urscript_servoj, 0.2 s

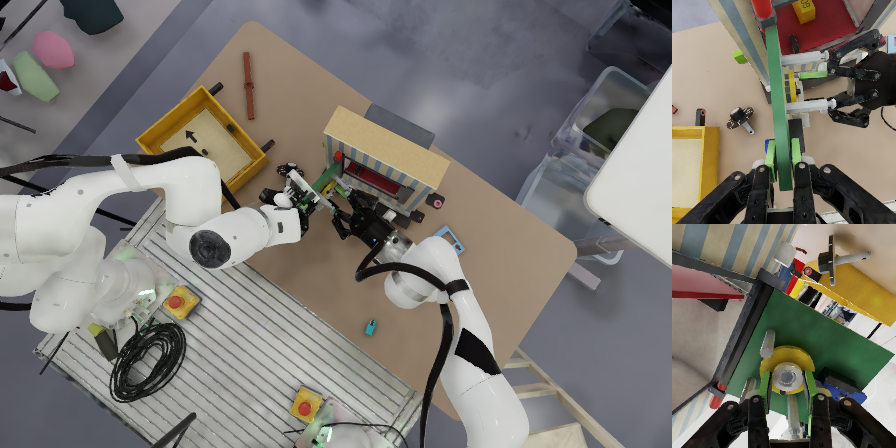R joints -45 50 78 -121 85 145 3, 530 25 190, 10 100 1, -86 9 -50, 33. L joints -67 -18 24 -131 38 135 -58, 455 72 248, 51 -6 -86, -12 -99 0, 13. Camera 361 -111 1267, 11 8 -99, 59 -81 0
servoj([-0.7812, 0.8718, 1.3571, -2.1169, 1.4793, 2.5253, 0.0483]) # right
rq_move(152) # right
servoj([-1.1777, -0.3212, 0.4161, -2.2870, 0.6605, 2.3476, -1.0054]) # left
rq_move(213) # left

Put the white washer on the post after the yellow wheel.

servoj([-0.7692, 0.8780, 1.3538, -2.1084, 1.4849, 2.5298, 0.0428]) # right
rq_move(255) # right
rq_move(254) # left
